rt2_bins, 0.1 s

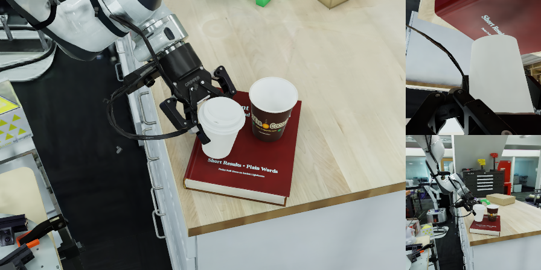R 478 91 123, 24 -78 -58, 95 32 -4, 69. Camera 200 -456 871, 26 57 -78, 91 -41 0

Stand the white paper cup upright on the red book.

0 128 128 128 128 128 129 58
